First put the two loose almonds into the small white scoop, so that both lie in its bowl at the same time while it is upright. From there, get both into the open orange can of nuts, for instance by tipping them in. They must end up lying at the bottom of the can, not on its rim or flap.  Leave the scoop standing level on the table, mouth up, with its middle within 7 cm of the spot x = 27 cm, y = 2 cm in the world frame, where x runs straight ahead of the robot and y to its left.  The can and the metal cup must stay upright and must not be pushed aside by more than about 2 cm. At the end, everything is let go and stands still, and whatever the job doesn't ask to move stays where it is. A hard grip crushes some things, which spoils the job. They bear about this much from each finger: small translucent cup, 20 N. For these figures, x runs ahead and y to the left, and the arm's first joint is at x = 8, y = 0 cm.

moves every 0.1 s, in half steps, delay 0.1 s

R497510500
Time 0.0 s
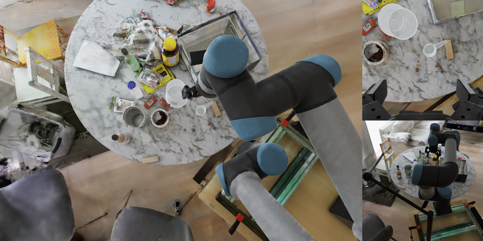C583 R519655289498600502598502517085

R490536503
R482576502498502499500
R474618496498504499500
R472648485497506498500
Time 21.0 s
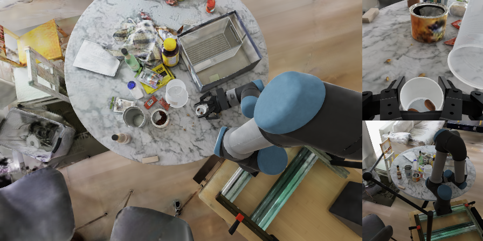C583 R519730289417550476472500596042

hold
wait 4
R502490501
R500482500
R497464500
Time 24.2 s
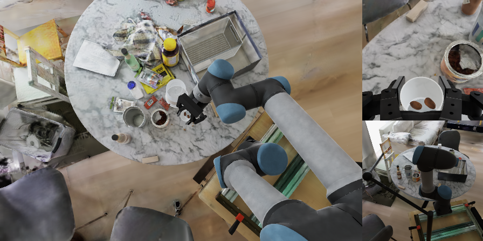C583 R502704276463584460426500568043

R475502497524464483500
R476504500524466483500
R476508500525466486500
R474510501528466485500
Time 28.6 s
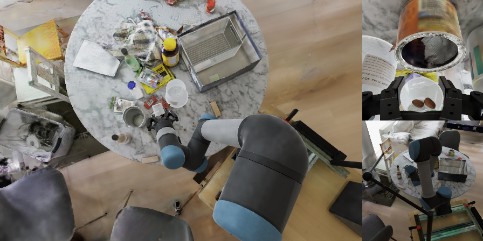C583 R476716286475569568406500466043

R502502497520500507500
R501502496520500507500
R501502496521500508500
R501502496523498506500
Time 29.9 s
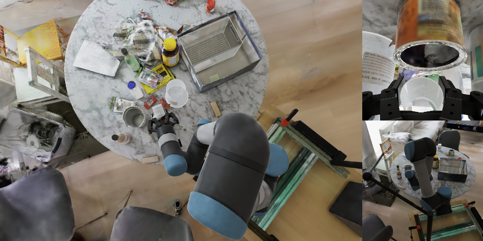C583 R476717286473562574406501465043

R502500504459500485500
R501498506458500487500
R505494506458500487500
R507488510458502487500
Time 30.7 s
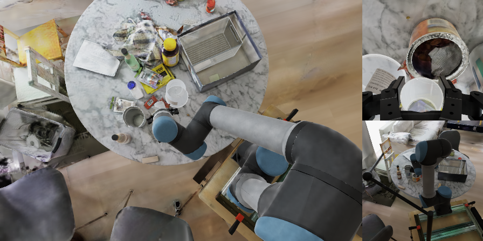C583 R480716286489594533406501466043

R525492486482508494500
R525490486482508494500
R527490487479508495500
R528490485479510495500
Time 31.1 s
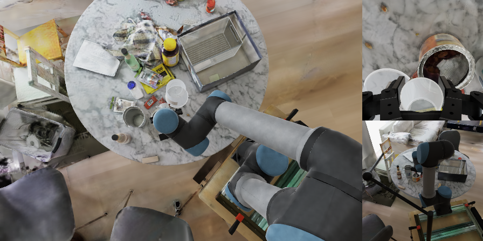C583 R484716283494597522405501470043

R527492487478510496500
R526492484479510495500
R525490486478508496500
R526490484478508496500
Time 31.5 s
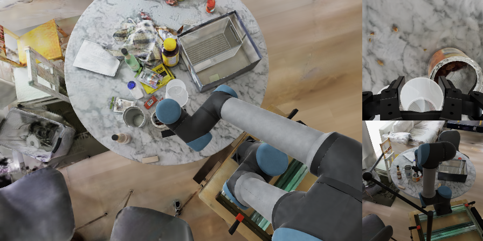C583 R490715279499600507403500476043

R525490486476510495500
R525492486478510496500
R525492486478510496500
R528492485478508496500
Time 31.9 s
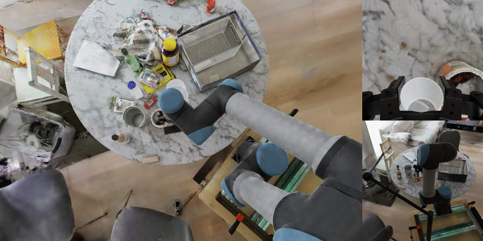C583 R495714276502600492402500481043

R526492484478508496500
R526494484478510496500
R526494484477510498500
R527494487477510498500
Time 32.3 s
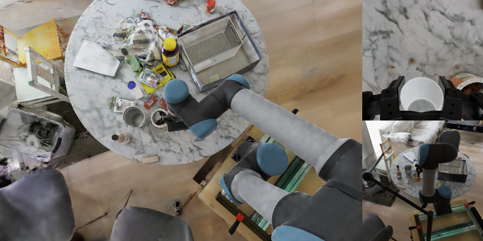C583 R500713273504597477401501487043

R527494487478508499500
R525496486478510499500
R526498484478508499500
R526500484477510498500
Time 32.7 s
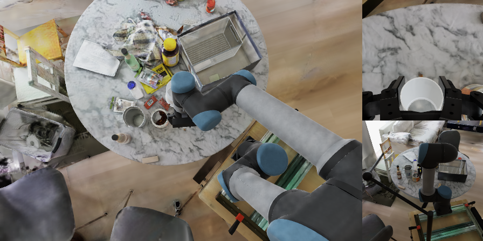C583 R505713270503593463400500492043

R527500483476508500500
R527502483476510500500
R527504483477508501500
R528506481477510498500
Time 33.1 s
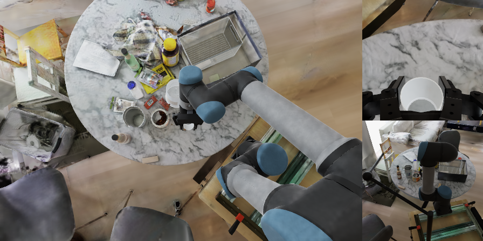C583 R509713267501586449400500498043

R528506481476508500500
R528508481476510500500
R527510483477508501500
R526510481477508501500
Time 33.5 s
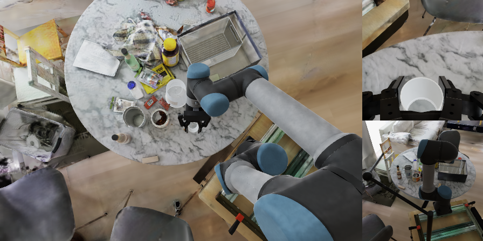C583 R514714264498579439400500502043

R526510481477508501500
R526512481477510501500
R526514481477510501500
R524514483479508502500
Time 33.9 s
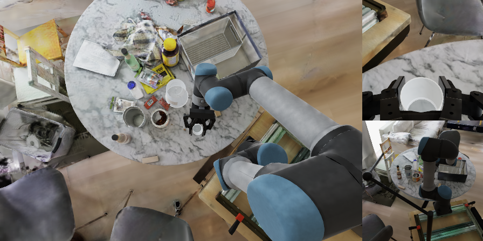C583 R519716261494569427400500509043

R524514483480506503500
R524516483482506502500
R524518483484506501500
R523518485487506501500
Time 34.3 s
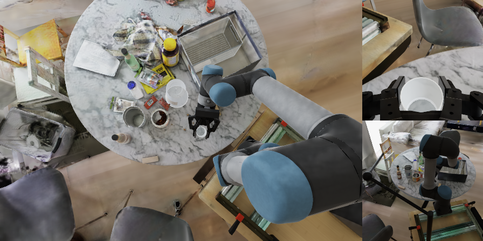C583 R523718258490559420401500513043

R523518485489504502500
R523518485489504502500
R523520485492502501500
R520520485493502500500
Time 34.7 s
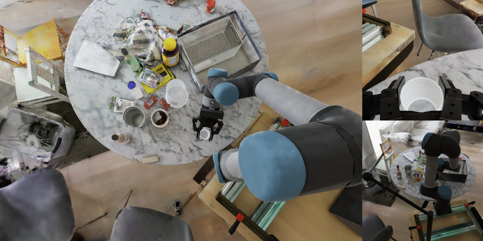C583 R527721256487554417401500515043

R519522487494502501500
R520522485494502501500
R521522488494502501500
R514522490
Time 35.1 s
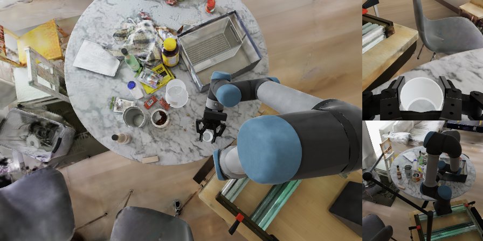C583 R531725253486551415401500516043

R505524496
R501520498
R501514498
R501506496500500500514
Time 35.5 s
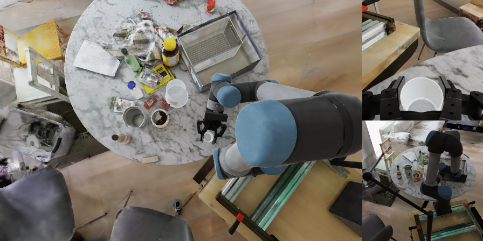C583 R532729253486550415401500517043

R501502496500500500514
R500500497500500500513
hold
hold
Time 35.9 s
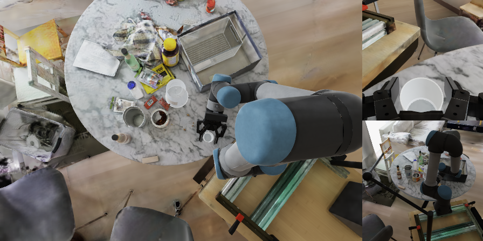C583 R532730253486550415401500516057

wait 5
R501488508
R504478515
R508446537
R509422556
R506438546
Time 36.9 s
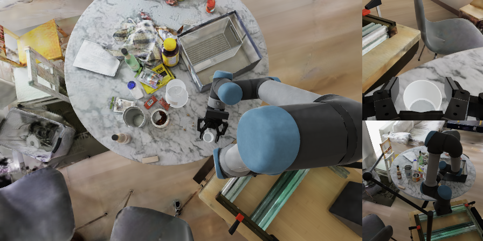C583 R533723256486550414401500516057

R504474522
hold
hold
hold
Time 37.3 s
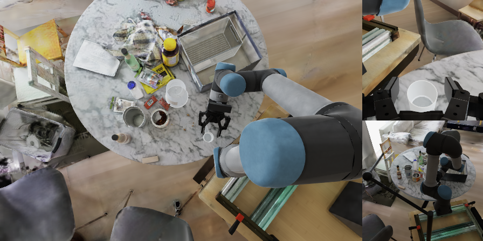C583 R533718260486550415401500516057

hold
hold
hold
hold
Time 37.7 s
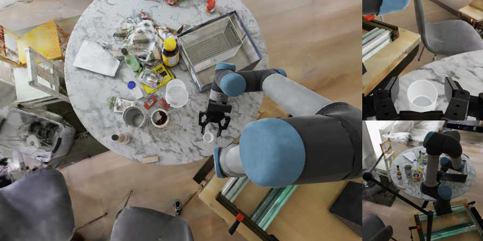C583 R533718260486550415401500516057

hold
hold
hold
hold
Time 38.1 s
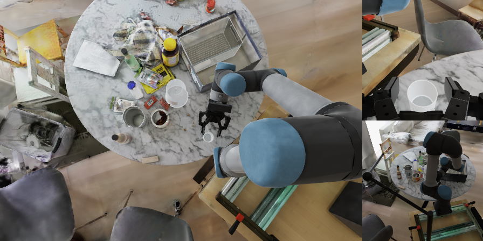C583 R533718260486550415401500516057

hold
hold
hold
hold
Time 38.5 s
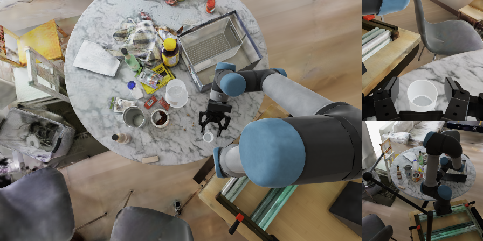C583 R533718260486550415401500516057

done
